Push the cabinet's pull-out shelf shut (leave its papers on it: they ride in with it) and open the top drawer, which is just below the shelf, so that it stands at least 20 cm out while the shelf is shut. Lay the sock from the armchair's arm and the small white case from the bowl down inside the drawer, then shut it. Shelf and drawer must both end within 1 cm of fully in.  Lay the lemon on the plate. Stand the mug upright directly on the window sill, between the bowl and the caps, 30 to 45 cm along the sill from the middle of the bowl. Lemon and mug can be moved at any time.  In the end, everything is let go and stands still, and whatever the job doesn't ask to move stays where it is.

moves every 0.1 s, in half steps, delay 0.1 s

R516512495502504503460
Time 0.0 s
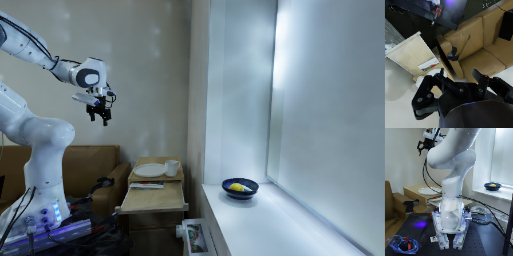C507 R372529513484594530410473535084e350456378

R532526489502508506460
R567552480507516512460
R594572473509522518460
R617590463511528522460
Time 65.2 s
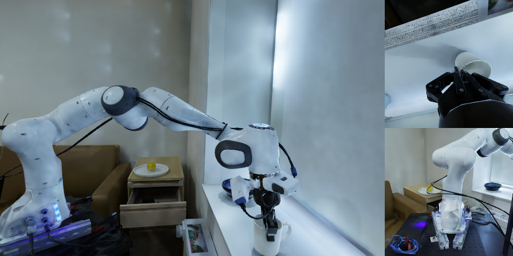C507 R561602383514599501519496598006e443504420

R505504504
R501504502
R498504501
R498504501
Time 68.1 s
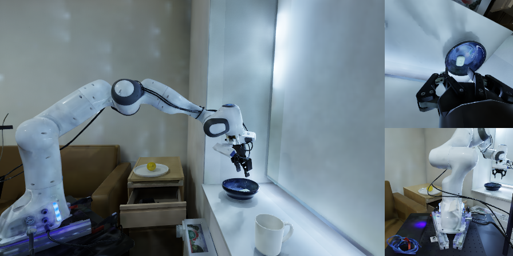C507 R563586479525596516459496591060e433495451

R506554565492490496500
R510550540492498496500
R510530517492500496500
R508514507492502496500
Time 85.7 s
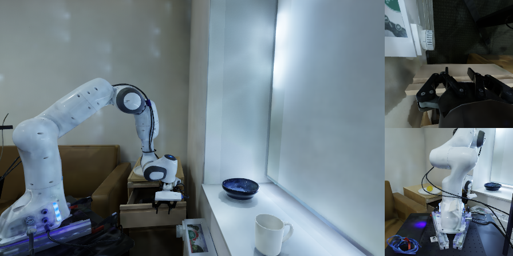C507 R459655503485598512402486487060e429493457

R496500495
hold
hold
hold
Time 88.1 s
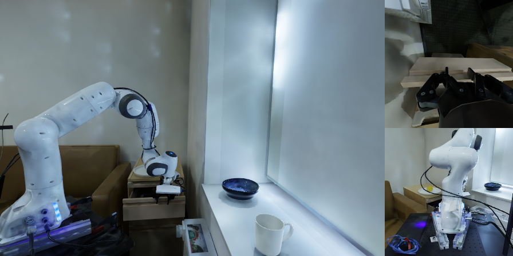C507 R455653531480596522403484483060e428499462

R489510653523502511500
R488512646523502511500
R490512637522502509500
R493510615519504509500
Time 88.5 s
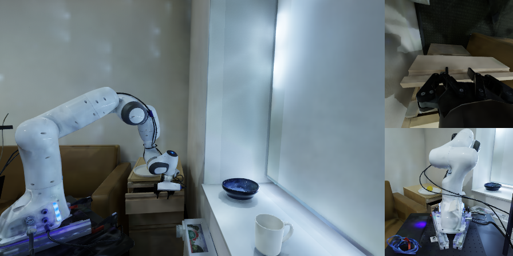C507 R452653548477593529404483480060e428505466

R496510595514504509500
R498510574510504507500
R501510562509504506500
R502510553506504505500
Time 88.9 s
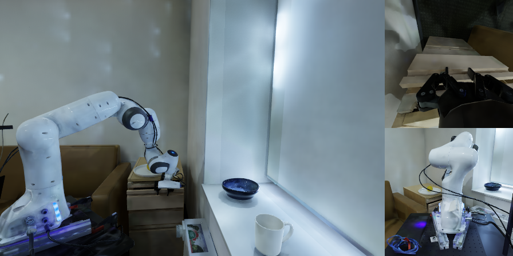C507 R451654557476592532404482479060e428509468

R503510550506504505500
R503510545506504505500
R504510542506504505500
R504510539505504504500
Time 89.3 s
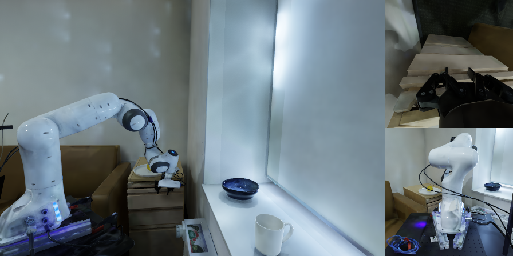C507 R451653561475591532404481479060e427511470

R505510536505504504500
R505512536505504504500
R505512534505504504500
R505512534505504504500
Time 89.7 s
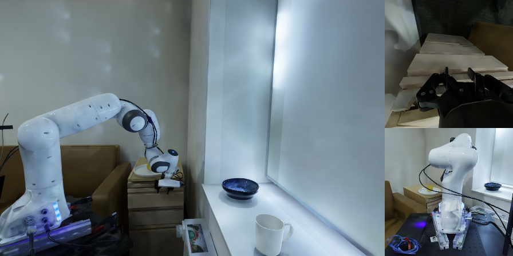C507 R450653563475591533404481479060e426512471

R505512534505504504500
R505510534505504504500
R505510534505504504500
R504510529504504502500
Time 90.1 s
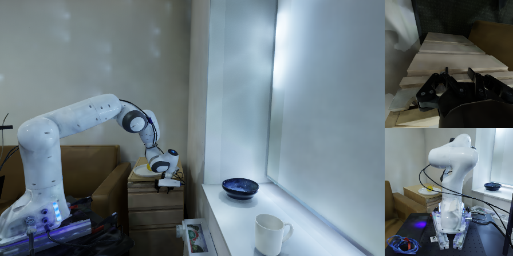C507 R450654564475591533404481480060e426513471

R506510525504504502500
R507510522504504502500
R507510522505504504500
R507510522505504504500
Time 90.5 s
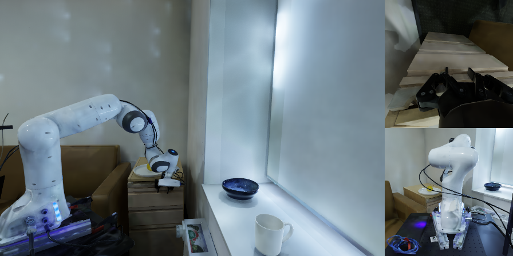C507 R450654565475591533404481480060e425513472

R505510521504504502500
R506508518
R504504512
R504500509
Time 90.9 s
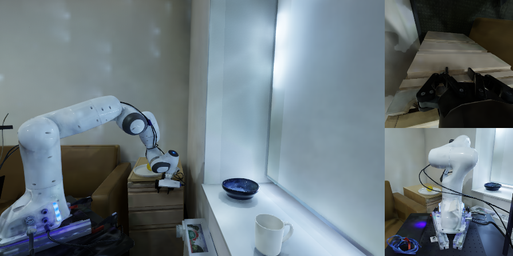C507 R450655566475591534404480481060e425515472

R504500509
R504500509
R506486485502500499524
R510474460500500497524
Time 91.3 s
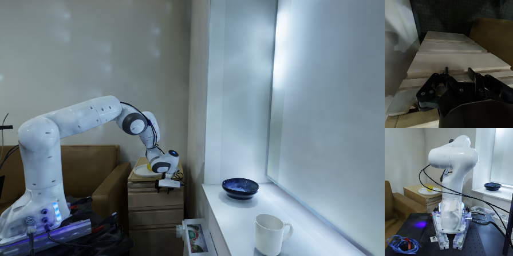C507 R451655566475591534404480481061e425515472

R515448419498502494522
R517422378494502492514
R513386353490500490505
R508358342487500490500
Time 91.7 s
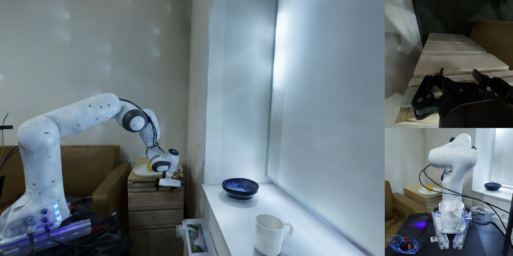C507 R454649560477591534403482484084e426506469

R500336353486498488500
R493326366485500486500
R485340379483500488500
R478358387483502490500
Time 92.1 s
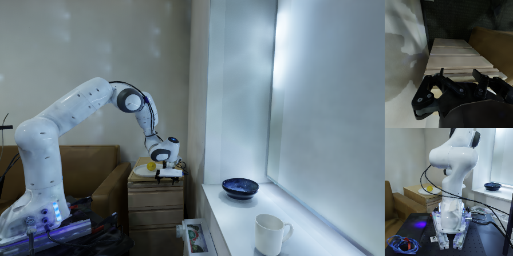C507 R458630549482593531402487484084e423489462

R477392398485502494500
R478420409486502495500
R478454424488502497500
R481478437490502500500
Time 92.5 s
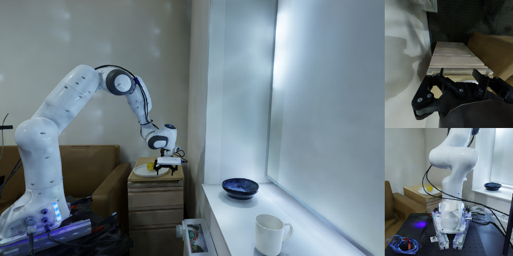C507 R457613542486595527402490485084e415473457

R482492446492502499500
R486498451493502500500
R487498455494502499500
R489496458494502499500
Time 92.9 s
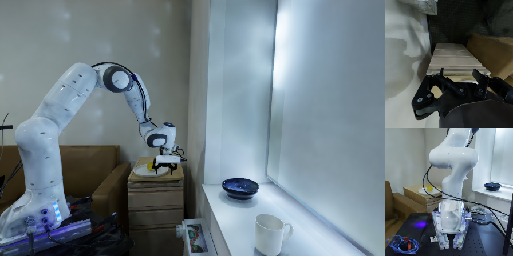C507 R456613540486595526402489485084e414471456

R490494463
R491494472
R492498483
R497500492
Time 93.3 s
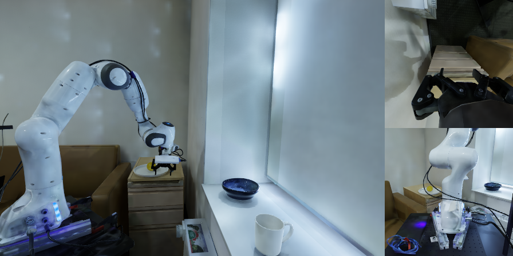C507 R455612535486596524402489486084e412469454

hold
R502504503
R504504505
R505504504
